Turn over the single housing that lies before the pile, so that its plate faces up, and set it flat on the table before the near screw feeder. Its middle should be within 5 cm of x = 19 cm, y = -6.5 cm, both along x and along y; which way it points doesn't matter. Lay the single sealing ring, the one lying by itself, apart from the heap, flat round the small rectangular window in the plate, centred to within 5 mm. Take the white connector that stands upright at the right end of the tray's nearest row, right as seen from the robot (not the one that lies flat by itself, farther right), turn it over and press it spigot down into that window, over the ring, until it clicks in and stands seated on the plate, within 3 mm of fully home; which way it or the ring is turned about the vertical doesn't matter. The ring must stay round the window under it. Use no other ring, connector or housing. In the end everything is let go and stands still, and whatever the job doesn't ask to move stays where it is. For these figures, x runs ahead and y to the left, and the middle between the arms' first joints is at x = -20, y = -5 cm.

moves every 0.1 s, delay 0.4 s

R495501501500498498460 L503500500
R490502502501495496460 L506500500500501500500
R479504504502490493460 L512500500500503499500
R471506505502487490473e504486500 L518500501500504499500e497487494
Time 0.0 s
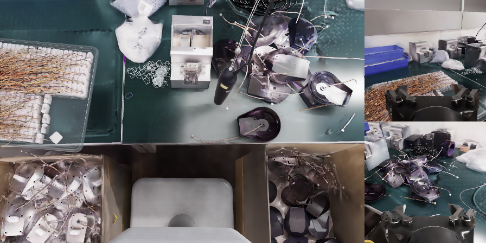C578 R640693281461558572588500548088e618664152 L357694285549526584586501450088e385683157

R466506506502485489484e505482500 L526500502501506499500e497484492
R466507505502485489494 L532502501500507500500
R467507506502485488500 L535501501500508499500
R466507506502485488500 L537500501501508499500
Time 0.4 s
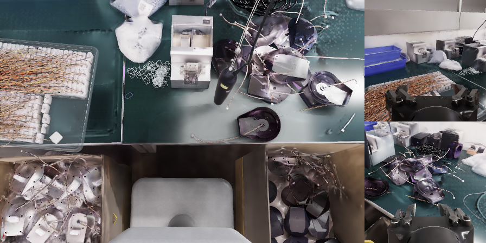C578 R634694282459559569583492556042e618663153 L360693286551525583585501448088e385683157

R478504504501491494500 L523500501501505499500e498489496
R478504503501491494500e505488504 L524499501501505499500e496486496
R472506504502487490500e506485506 L531502501500507499500
R479504503501490493500 L524501501500505499500
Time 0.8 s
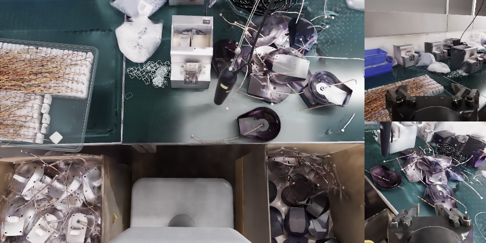C578 R620696285456565562566477571031e620658154 L373694286559524577580500439088e385679155

R479504504502491493500 L524499501501505499500
R473506505503487490500 L532499502501507499500e495490500
R477503503501490494500 L523499501501505499500e494488500
R479504503501491493500 L524501500500505500500
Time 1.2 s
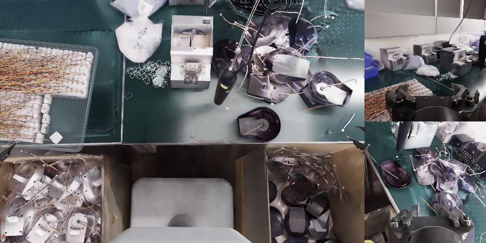C578 R610698286454569556551469580031e622655156 L383694287565522573575500433088e384676154

R474506504502488489500 L531500501500507499500
R478502503502490494500 L524499501500506499500
R478503503502490494500 L524499502501505499500
R473506505502487490500 L532498502502507499500e493492504
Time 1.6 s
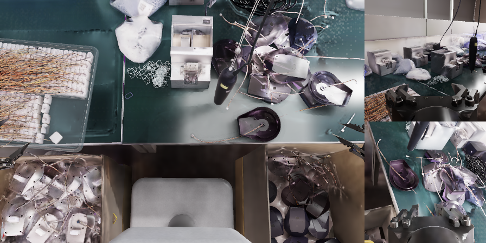C578 R602700288454572552536462585031e625653159 L393693287570520568570500428088e383674154

R477504503501491493500 L524498501501505499500e493489504
R479504503501491493500 L523501500500505499500
R473506505502487490500 L531501501501507499500
R478503503502490494500 L524498501501506499500
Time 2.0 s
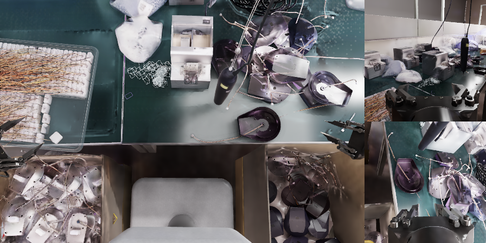C578 R593702290456577547517456588031e627652164 L404693288576519563564500423088e381673155

R479503502502491494500 L524497501501505499500
R474506505502488490500 L531498502501507499500
R478503503501491493500 L524498501501506500500e492493508
R480503502501491494500 L524498501501505499500e492492509
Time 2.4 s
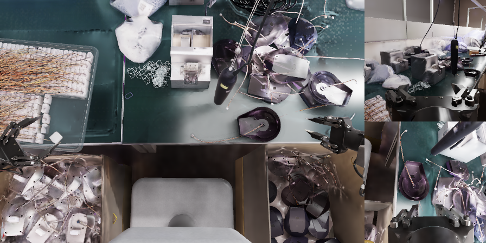C578 R583704292458581542498453588031e631650171 L414693288581517556557500418088e379670158

R476506504502487490500 L531500501501506499500
R481504502501490493500 L524500499500505499500
R486504500501490494500 L524499500501506499500
R487507500502487491500 L531499502501507499500
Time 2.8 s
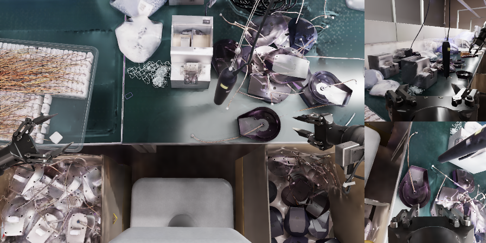C578 R575705293461584539483452586031e633648178 L423692288585516551551501414088e376669160

R489505499501491495500 L523498501501505499500
R491505498501490495500 L524498500501505499500
R490507498502486491500 L531498502501507499500
R492506498500490494500 L524497500501506499500
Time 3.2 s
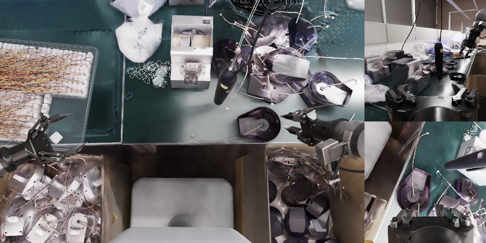C578 R568708295466588535462454580031e636646188 L434693289589515543544501410088e373667165

R492506497500490495500 L523498501501505499500
R491508498501486492500 L531499502501507499500
R492506497501491494500 L524498500501506499500
R492506498501491494500 L523499500500505499500
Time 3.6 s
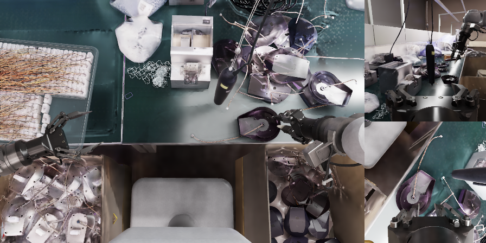C578 R564710294470590531445457571031e637645195 L445693289592513536536502407088e369666172

R491508498501486492500 L531499501501506499500
R492506497500490495500 L523498499501506499500
R493506497501491494500 L523499499500506499500
R491508498502486491500 L530500502501507499500
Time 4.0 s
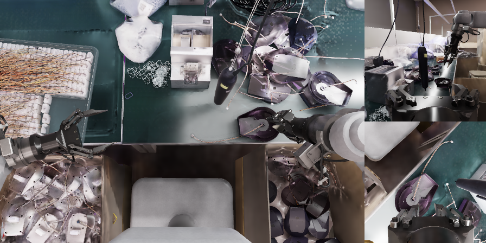C578 R561712294473592529433461563031e637644200 L454692289595512530530502405088e366663179

R492506497500490495500 L521500500500505500500
R493506497500490494500 L522502498499505501500e497450550
R491508498501486491500 L531500501501507499500
R492506497501490495500 L521504497500506502500
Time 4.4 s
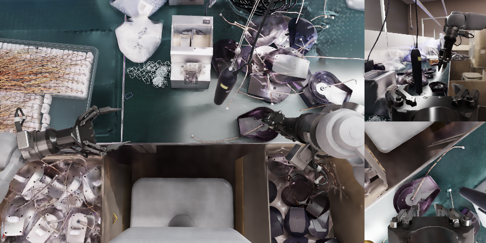C578 R559714294478594527420467551031e637642207 L464692290597510523523503403088e362657190

R493506497501491495500 L522511495498506502500e506495530
R491507498501487492500 L527503499500506499500e505508528
R492506497500490494500 L521500501500505499500
R494505498500492495500 L518501501500504500500
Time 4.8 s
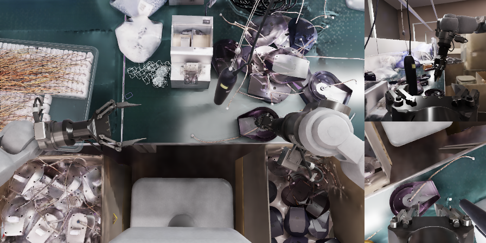C578 R555717293484595525409476534031e636641216 L475689291599506516515506401088e362631217

R494506498501490494500 L518501502500504500500e504506518
R493506498501490494500 L517500501500504499500e502511514
R495505497500494496500 L511500502
R495504498500494496500 L510501501501502500500
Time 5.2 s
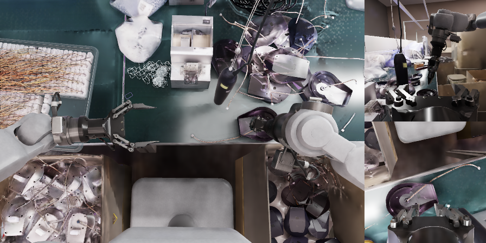C578 R552719293489596525403484519031e635640223 L485691290599508507506505400088e365629230

R496504498500493496500 L509500501
R495504498500493496500 L508500501500502500500e499512502
R497504498500494497500e496491510 L506501500e497515499
R497504498500495497500e496490508 L505500502500501499500
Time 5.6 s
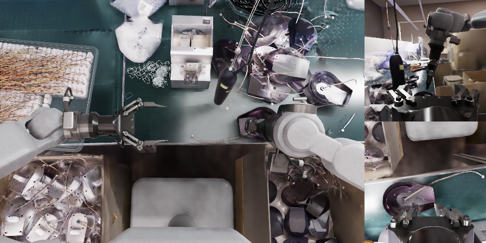C578 R550721293493597525401491508031e633639229 L491691290600507502502505400088e367631236

R499501500501497498500 L503500502
R497501500501496498500 L504500501
R496502500501495497500 L505500501500501500500e499510500
R497502499500496497500 L504500500e498512498
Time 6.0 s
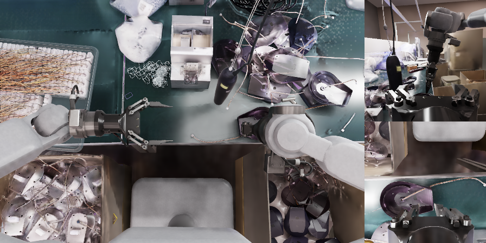C578 R548722292496597525400496499031e632638233 L494691290600507500499505400088e367633238

R499502498
Re499494500
Re500495499
hold
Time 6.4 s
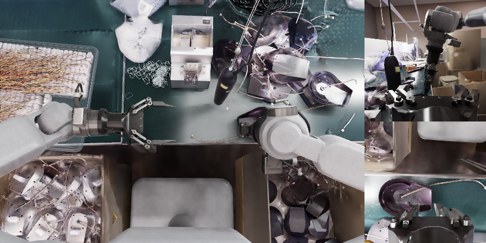C578 R547723292498597526400500493031e631636236 L496691290600506498498505400088e367635239

hold
hold
hold
R498503501
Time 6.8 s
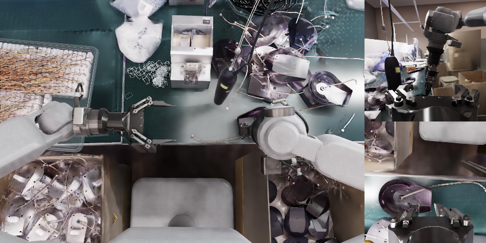C578 R547723292499597525400501492031e630635237 L497691291600506498498505400088e367636239

R496507502
R493515504
R491520504500499501500
R494514502
R498512501e496496508
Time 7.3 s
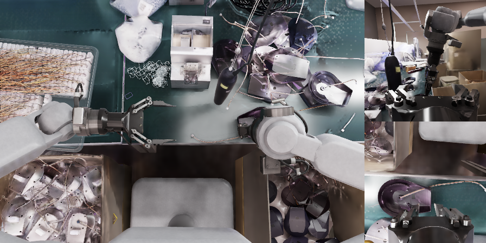C578 R546724292498597526400500492031e630635238 L496691291600506498498505400088e367636238

R498513503e495496509
R499512504
R499510503
R500509501
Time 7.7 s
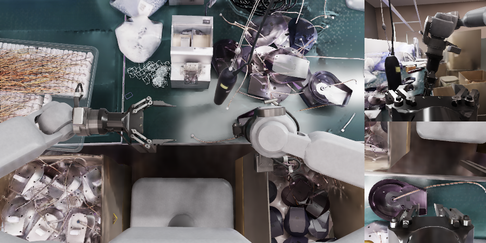C578 R544730294497597526400499492031e628636242 L496691291600506498498505400088e367636238

R500507501
R500507501
R500506501
R500506501
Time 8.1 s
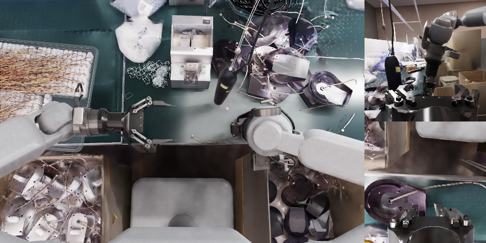C578 R543734295497597526400500491031e626636245 L496691291600506498498505400088e367636238

R500506501
R500504500
R500502500
hold
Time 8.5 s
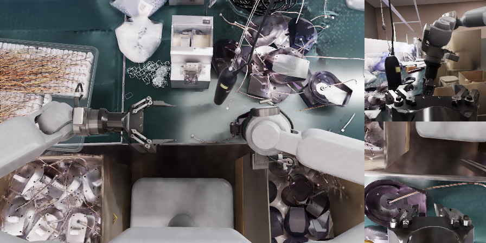C578 R543736296497597526400500492031e626636246 L496691291600506498498505400088e367636238

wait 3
R500501499500500500469
R500501500500500500469
R500500500500500500482
hold
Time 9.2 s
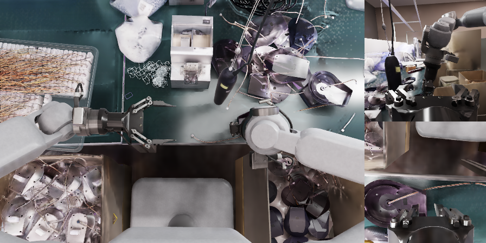C578 R543737296497597526400500492031e626637246 L496691291600506498498505400088e367636238

hold
hold
R500497499
R500494498
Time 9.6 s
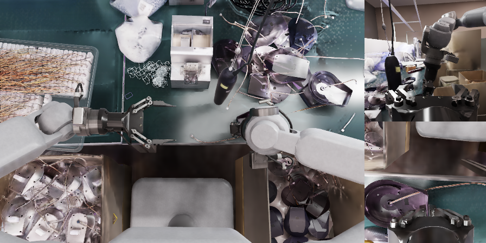C578 R543737296497597526400500492005e626637246 L496691291600506498498505400088e367636238

R500486495
R501478494
R501472491
R502470487
R500471488501499505497
R498473491501499509497
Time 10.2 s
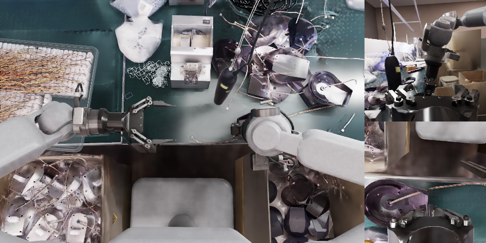C578 R543734294498597525400500492005e627636244 L496691291600506498498505400088e367636238

R498475496501501513497
R496478499500501517497
R496479500500501518497
R497479501501501518497
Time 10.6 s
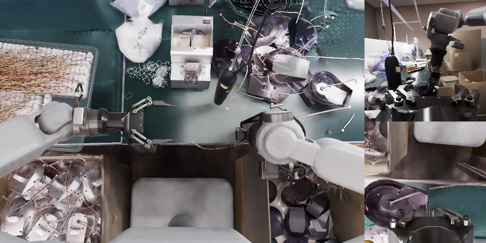C578 R544723289493597525401495491005e631635234 L496691291600506498498505400088e367636238

R497480501501501518497
R498480502500502518497
R498480502500502518497
R499480502500501517497
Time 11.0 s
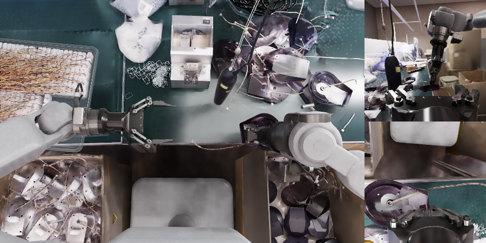C578 R541716287472593524404474492005e636639217 L496691291600506498498505400088e367636238

R499481500500501517497
R499482500500501518497
R498486498498500518497
R495485498498500519497e497481488
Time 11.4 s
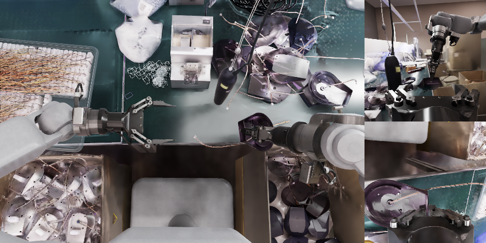C578 R538706287445580525417445493005e637644199 L496691291600506498498505400088e367636238

R492491500498500517497
R485493502499500517497
R481496503498501518497
R479496502498501518497
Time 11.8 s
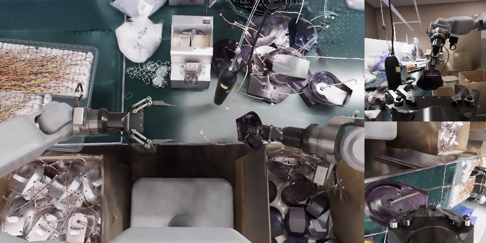C578 R535698286426562526435425493005e636639190 L496691291600506498498505400088e367636238

R479497502499501517497
R478497502499501517497
R479497502499500517497
R482498502499500515497
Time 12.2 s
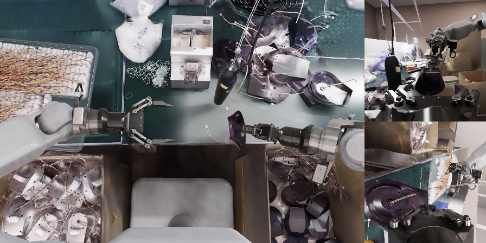C578 R528694287412540526457410494005e636639192 L496691291600506498498505400088e367636238

R488500502499501510497
R490500501499500508497
R490498501500500508497
R492499501500501507497
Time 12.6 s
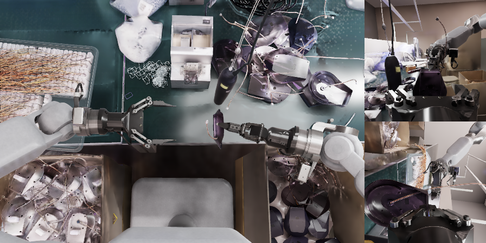C578 R519691288405516526482402495005e637642200 L496691291600506498498505400088e367636238

R493499500500500505497
R494500501500500504497
R496500501500500503497e499495513
R496500500499500503497e499494514
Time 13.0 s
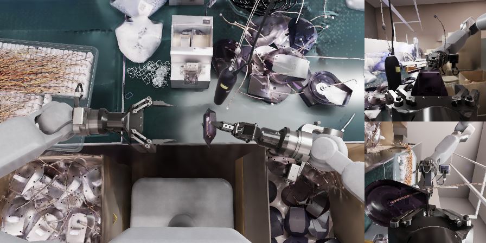C578 R515690289404504527495400495005e637644207 L496691291600506498498505400088e367636238

R496496503500500504497
R495497502501500504497
R497499502
hold
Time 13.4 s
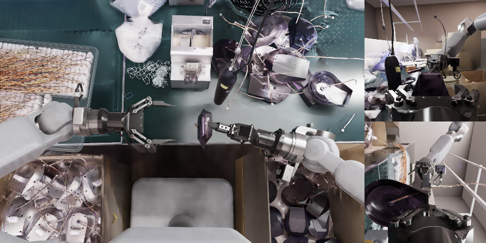C578 R512690289404498527501400496005e637645212 L496691291600506498498505400088e367636238

hold
hold
hold
L504500500
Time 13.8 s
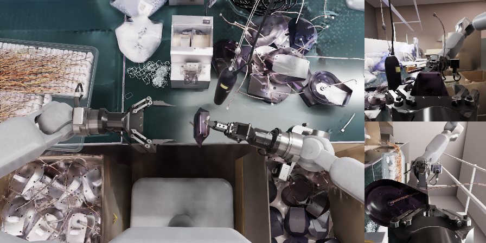C578 R511689289404494527505400496005e636645216 L496691291600506498498505400088e367636239

L507500500
L515500499
L521499498
L524498496e505509513
L522499497499501499500e504512510
L518498497
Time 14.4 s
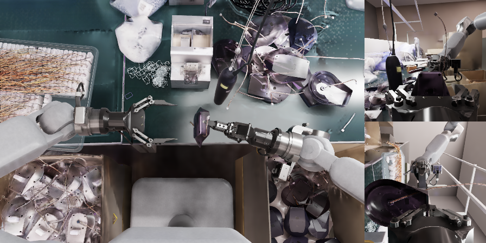C578 R511689289404494527505400496005e636645216 L498691292600507499499505400088e368636240

L515499497
L512499497
L511499497
L510499498499500500500e501508503
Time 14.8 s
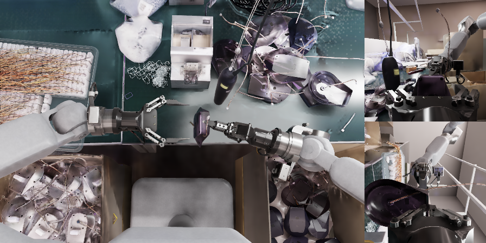C578 R511689289404494527505400495005e636645216 L506691291600506499499505400088e370638244

L509499497e500509502
L508498498
L508499498
L507499498
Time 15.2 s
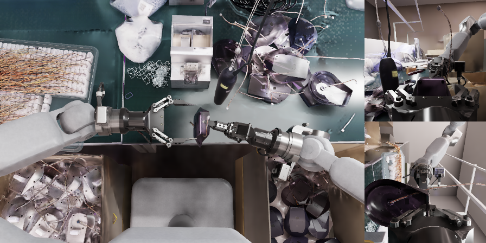C578 R511689289404494527505400495005e636645216 L510691291600506499499504400088e371639248

L504500497499501500460
L503500498499501500460
L502499498500501499460e500505500
L502499499500500499460e499505499
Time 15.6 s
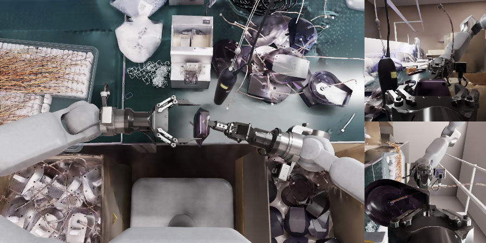C578 R511689289404494527505400495005e636645216 L513691291600506499499504400088e372641248

L501499499500500500460
L501499499500500500460
hold
hold
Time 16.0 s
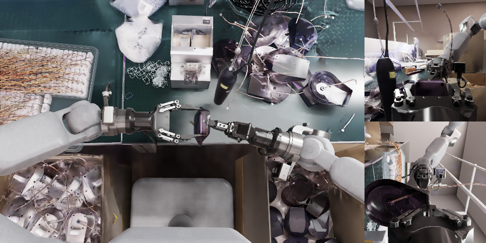C578 R511690290404494527505400495005e636645216 L514691291600506498498504400066e372642249

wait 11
R500499499499500501522
R500499499499500501522
R500500500500500500516
R501502501
R501502501
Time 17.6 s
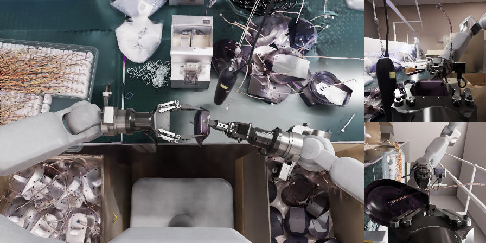C578 R511689290404494527505400496006e636645216 L514691291600506499498504400066e372642249

R501501501
hold
R506501500
R512501498
